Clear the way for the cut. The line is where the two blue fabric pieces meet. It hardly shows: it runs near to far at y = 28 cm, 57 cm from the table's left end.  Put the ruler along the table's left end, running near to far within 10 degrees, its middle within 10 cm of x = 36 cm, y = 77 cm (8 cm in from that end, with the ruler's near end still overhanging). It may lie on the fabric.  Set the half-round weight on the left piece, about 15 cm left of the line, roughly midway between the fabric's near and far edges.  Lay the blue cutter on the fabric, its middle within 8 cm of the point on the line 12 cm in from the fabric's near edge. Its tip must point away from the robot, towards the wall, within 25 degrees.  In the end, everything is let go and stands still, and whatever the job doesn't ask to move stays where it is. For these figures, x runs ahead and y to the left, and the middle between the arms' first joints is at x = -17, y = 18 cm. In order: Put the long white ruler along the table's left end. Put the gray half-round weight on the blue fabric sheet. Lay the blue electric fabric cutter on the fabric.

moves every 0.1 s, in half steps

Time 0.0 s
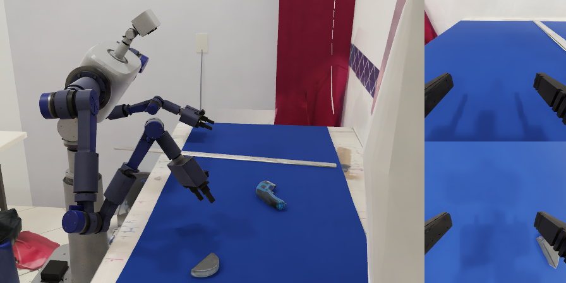C520 R499673602555583492541465416082e413680579 L504680816591539490489499401082e355675838

L501498485501514504477
R497504497 L504500472502530508477
R497504497 L506496464505546511488
L506496456507556515500
L508494453514560515500
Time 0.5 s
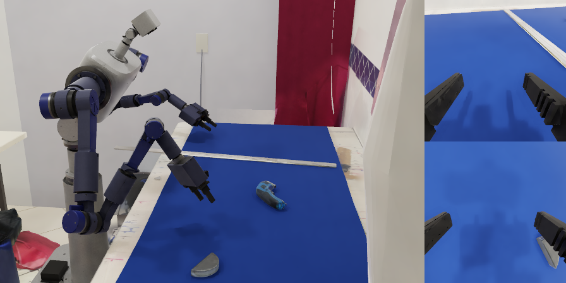C520 R499673602555583492541465416082e413680579 L504679806577549459453499412060e375668872

L508494453516564517500
L509490451521560520500
L511492448528556523500
L518484433536540525500
L527474420543522527500
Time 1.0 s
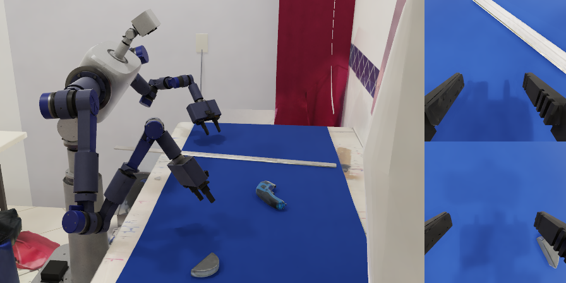C520 R499673602555583492541465416082e413680579 L505680789536576447418500443060e427653892

L527476420543492527500
L525474421538464524500
L519484428532454524500
L514490433524448523500
L511494440517446523500
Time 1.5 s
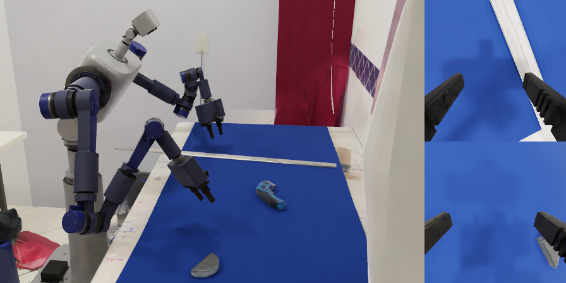C520 R499673602555583492541465416082e413680579 L509678770525595483446499416060e473656854

L510498443513450522500
L509506451508456519500
L506510454505462515500
L506520462504476509500e517488457
L505528468503490503500e511490483
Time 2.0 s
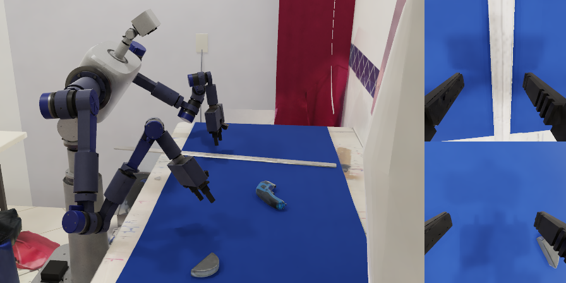C520 R499673602555583492541465416082e413680579 L510682758514599496476500403060e482655833

L505518487
L502504500
L503500503
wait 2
L501516496
L502534489
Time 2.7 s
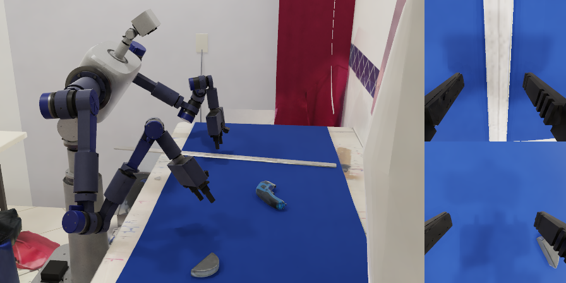C520 R499673602555583492541465416082e413680579 L511685756514599497478500403060e482655832

L500542492
L501540496500498500500
L502532498
L502524500
L500516502
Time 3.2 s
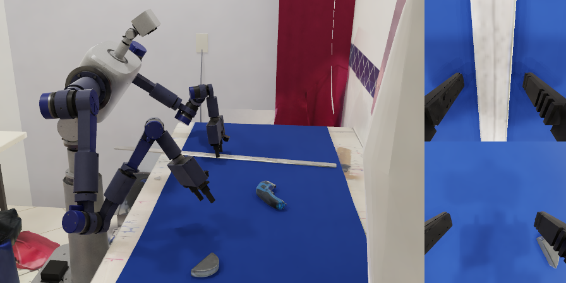C520 R499673602555583492541465416082e413680579 L511694755514599497479500402060e479658833

L500512502
L500508500
hold
hold
hold
hold
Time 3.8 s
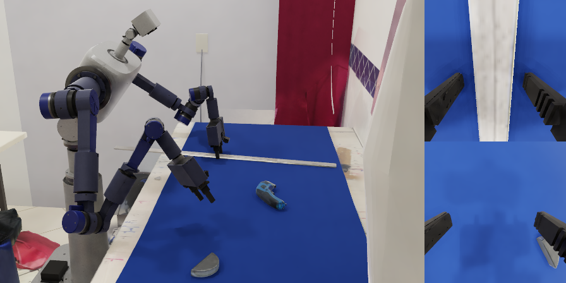C520 R499673602555583492541465416082e413680579 L511695755514599497479500402060e479659833

L500502500500500500460
L500502500500500500460
L500502500500500500460
L500502500500500500463
L500500500500500500463
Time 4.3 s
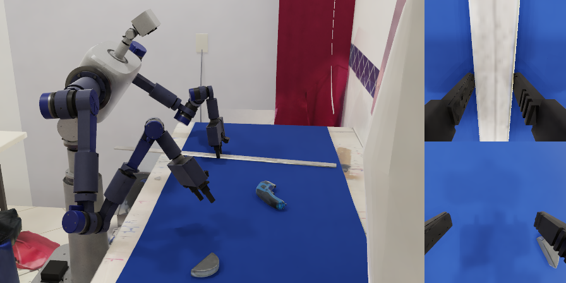C520 R499673602555583492541465416082e413680579 L511695755514599497479500402038e479659833

L500500500500500500463
L508482500
L515462503
L526456517
L534454531
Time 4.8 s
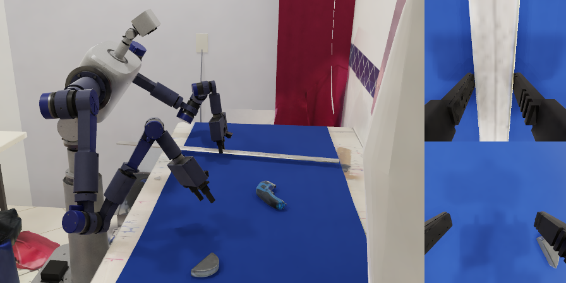C520 R499673602555583492541465416082e413680579 L515689757514599497478500402038e481656833

L521474522
L505494505
hold
hold
hold
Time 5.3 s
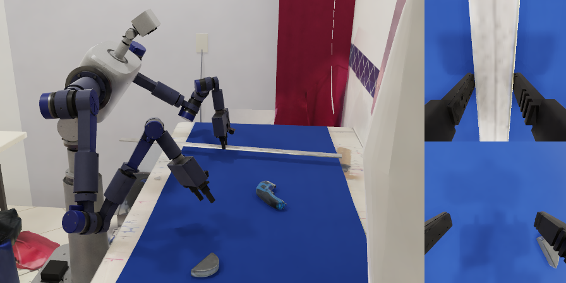C520 R499673602555583492541465416082e413680579 L517686759514599497479500402038e482654835

hold
L513492524
L529486547500498500490
L541488575
L547492592500496500490
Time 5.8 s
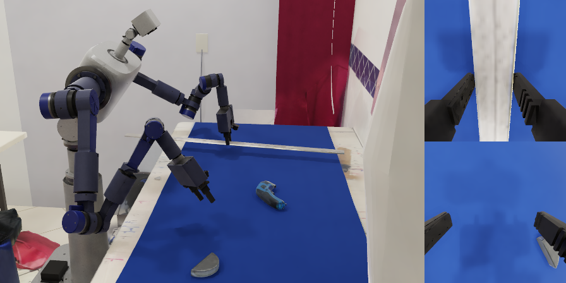C520 R499673602555583492541465416082e413680579 L523684771514599497479500402038e481652843

L547496602
L546498605500496500490
L541498610500494500490e471500564
L537496611500494500490e468502558
L531498612
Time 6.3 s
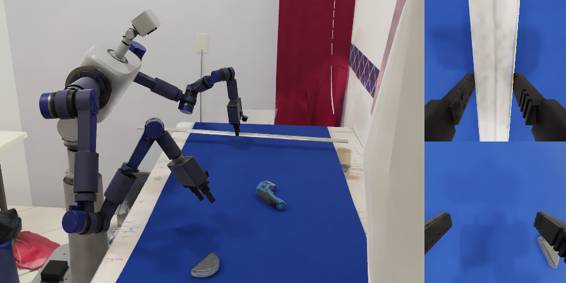C520 R499673602555583492541465416082e413680579 L534683799514599498482500402038e475650861

L527498613500494500490
L523498612500494500490
L521498612500494500490
L519498615
L518498617500496500490e465494545
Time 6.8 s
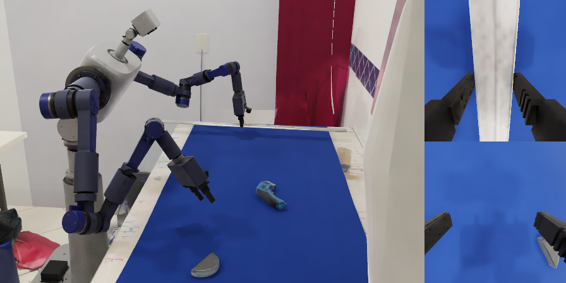C520 R499673602555583492541465416082e413680579 L541683830514599498486500401038e466647876

L516504609e469498536
L514508601500496500490
L511516586
L510524572
L506534544500498502490
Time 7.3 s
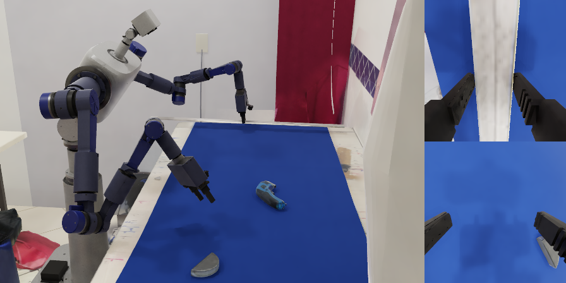C520 R499673602555583492541465416082e413680579 L544687853513599499488500401038e459646884

L502540518
L501536506
L498532500
L498524500
L500518500
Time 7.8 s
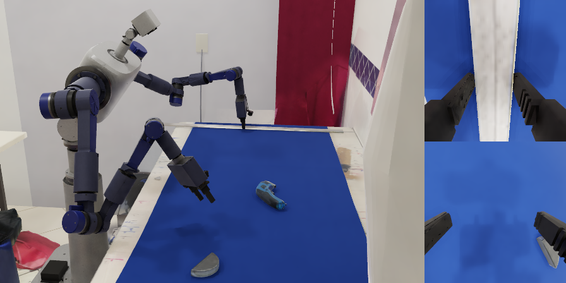C520 R499673602555583492541465416082e413680579 L544695854513599498489500401038e457648885

L500510500
hold
hold
hold
L500502500500500500522
L500502500500500500522
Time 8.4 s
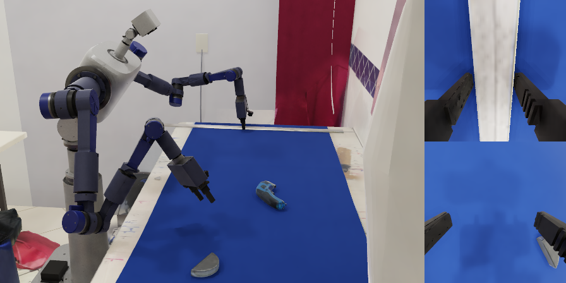C520 R499673602555583492541465416082e413680579 L544695854514599498489500401049e457648884

L500500500500500500518
hold
L500474500
L500448500
L498428500
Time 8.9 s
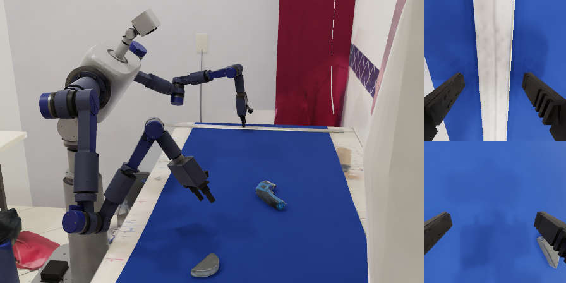C520 R499673602555583492541465416082e413680579 L544689854513599499489500401059e458646884

L498416500
L498422500
L498430500
L498464500
L500488500
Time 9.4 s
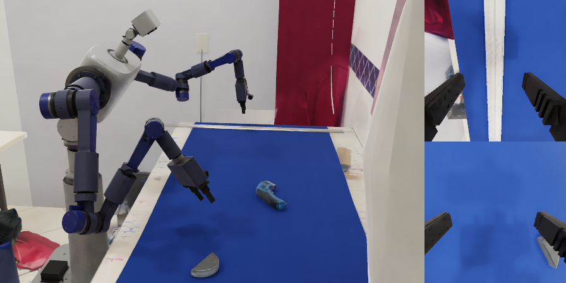C520 R499673602555583492541465416082e412680579 L544673854514599498489500401059e463641885

hold
hold
R501500475504496499492
R501500449508490498492
R499500424516484498500
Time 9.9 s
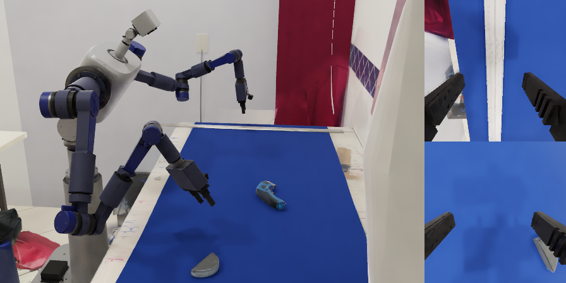C520 R499673594556583500546469417076e408680575 L544673854514599498489500401059e463641885

R498500410522478499500
R499500402528472496500
R500500398532466495500
R499500396534466496500
R501500395536468496500
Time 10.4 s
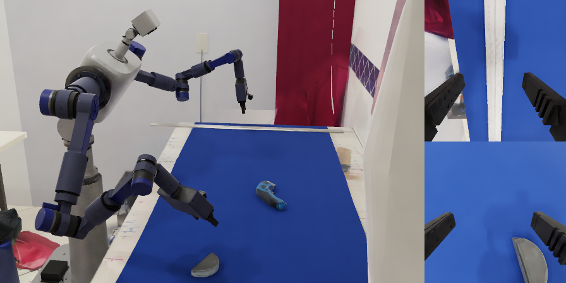C520 R499674567552576539569489429076e401675565 L544673854514599498489500401059e463641885

R501504403532470497500
R500508410526474498500
R499512424518480498500
R499518433514486499500
R501526451510492500500
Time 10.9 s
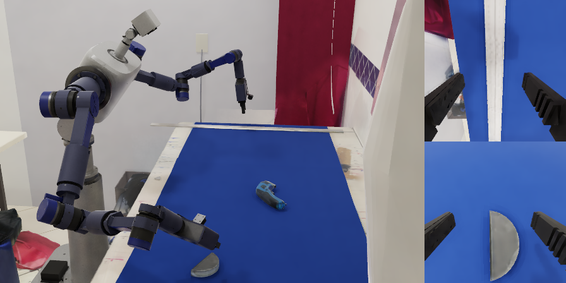C520 R499678546544565562582500443076e407664554 L544673854514599498489500401059e463641885

R500530465e498478480
R500518484e491488488
R499504494
hold
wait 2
R506522499500496500500
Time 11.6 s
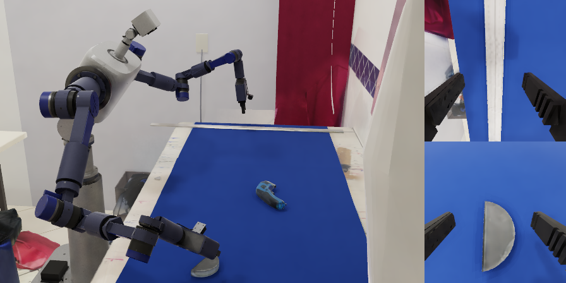C520 R499681543542564564583500444076e407661552 L544673854514599498489500401059e463641885

R514542497500492500500
R512548499
R507548505
R503538505
R503528505
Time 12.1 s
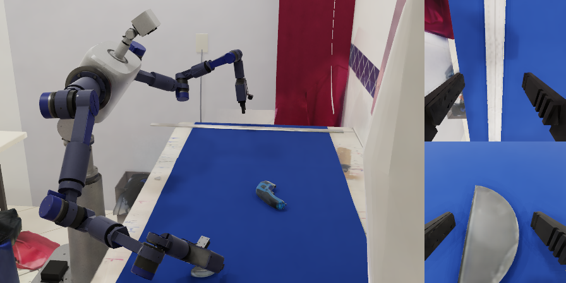C520 R501692543541564565585500447075e409662553 L544673854514599498489500401059e463641885

R503518503
R500512502
R500506500
hold
hold
hold
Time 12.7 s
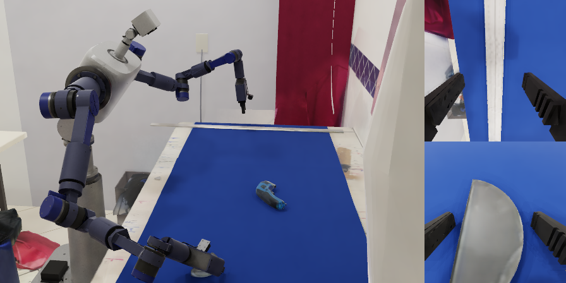C520 R502694544541564565585500447075e409662554 L544673854514599498489500401059e463641885

R500502500500498500460
R500502500500498500460
R500502500500500500460
R498498500500500500460
R500498500500500500460
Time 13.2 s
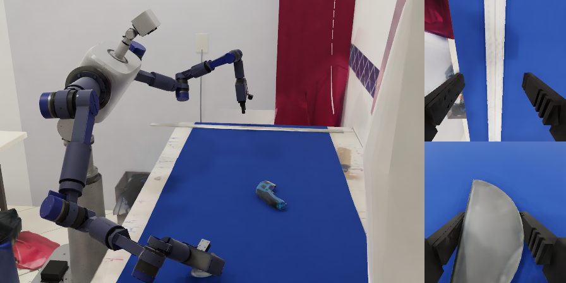C520 R502694544541564565585500447049e409662553 L544673854514599498489500401059e463641885

R500500500500500500460
R500478500
R500458500
R501444506
R505434513
